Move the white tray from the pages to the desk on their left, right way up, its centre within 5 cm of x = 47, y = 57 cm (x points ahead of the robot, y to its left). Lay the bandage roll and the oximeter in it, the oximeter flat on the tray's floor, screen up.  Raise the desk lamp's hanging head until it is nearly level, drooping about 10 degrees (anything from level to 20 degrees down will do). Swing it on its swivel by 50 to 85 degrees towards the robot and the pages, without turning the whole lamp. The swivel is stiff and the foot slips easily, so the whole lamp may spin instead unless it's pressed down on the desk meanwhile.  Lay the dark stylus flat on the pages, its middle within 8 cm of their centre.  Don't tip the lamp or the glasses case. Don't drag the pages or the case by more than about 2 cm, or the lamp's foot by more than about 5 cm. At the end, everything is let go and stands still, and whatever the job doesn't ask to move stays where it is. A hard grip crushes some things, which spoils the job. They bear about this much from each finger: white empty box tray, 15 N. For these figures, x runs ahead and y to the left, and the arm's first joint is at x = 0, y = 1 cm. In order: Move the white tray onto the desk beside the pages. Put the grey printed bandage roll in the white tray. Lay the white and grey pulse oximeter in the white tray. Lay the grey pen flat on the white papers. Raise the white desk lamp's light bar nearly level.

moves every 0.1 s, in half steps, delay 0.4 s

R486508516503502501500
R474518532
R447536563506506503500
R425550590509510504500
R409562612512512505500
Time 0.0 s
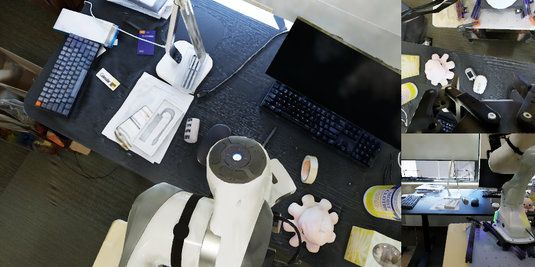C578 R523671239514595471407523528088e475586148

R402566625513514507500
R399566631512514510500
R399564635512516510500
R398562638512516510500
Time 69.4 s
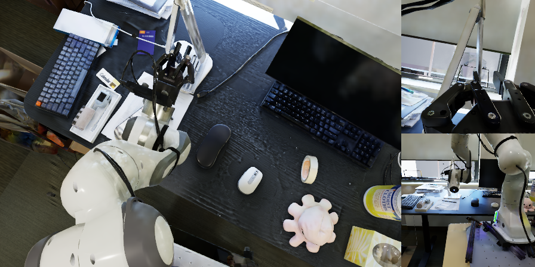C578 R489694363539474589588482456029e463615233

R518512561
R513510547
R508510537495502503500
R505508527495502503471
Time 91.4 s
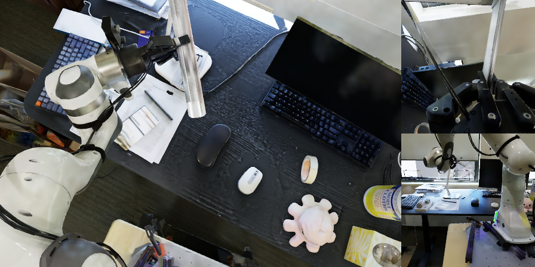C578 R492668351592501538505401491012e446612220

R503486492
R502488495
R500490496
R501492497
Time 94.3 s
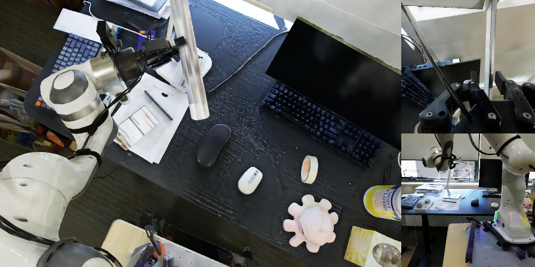C578 R488666347593499537504401488035e445611217

R438486467501504493500
R469486480501504493500
R492486488502504495500
R503486492502506495500
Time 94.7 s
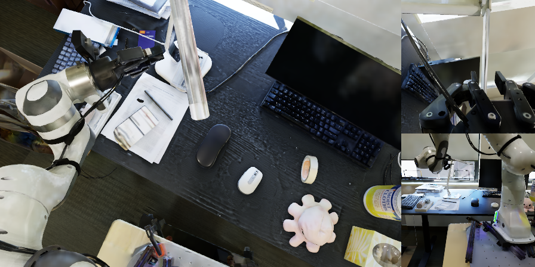C578 R475667343592499538504401489035e442611214

R503484492502506495500
R503484492502504495500
R499488494
R498492496
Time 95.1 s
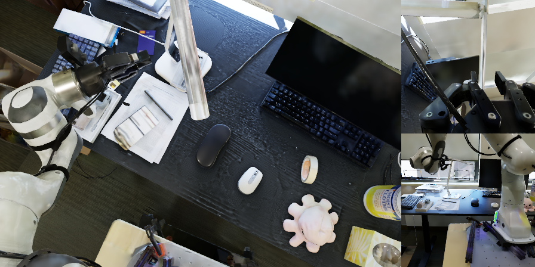C578 R467667339592499539504401489035e439612213

R498494496
R496496497
R497496499
R497496499
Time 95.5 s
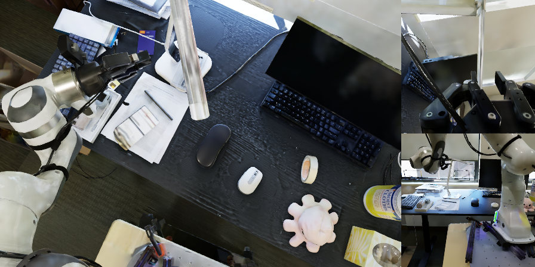C578 R468666339593498537502401488035e439612213

hold
hold
hold
hold
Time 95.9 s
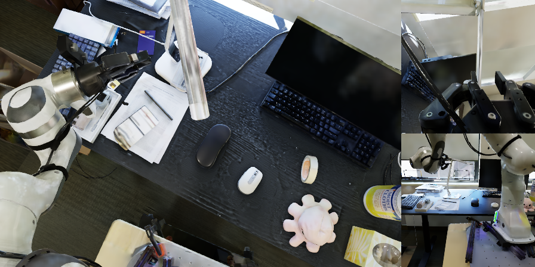C578 R468666338593497537502401488035e439613213

hold
hold
hold
hold
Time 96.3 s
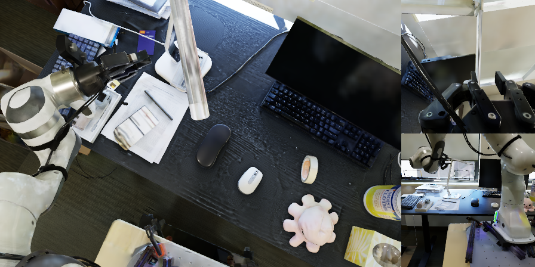C578 R468665338593497537501401488035e439613212

hold
hold
hold
hold
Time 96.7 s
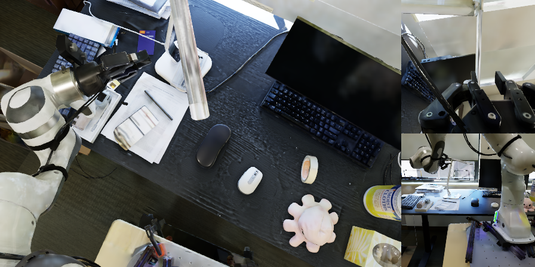C578 R468665338593497537501401488035e439613212

hold
hold
hold
hold
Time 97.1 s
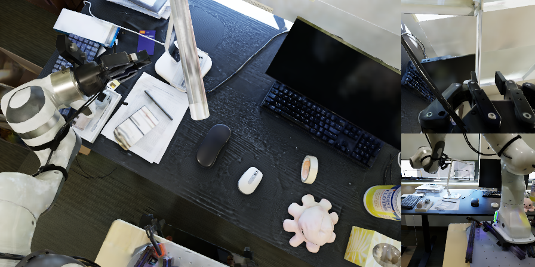C578 R468665338593497537501401488035e439613212

done
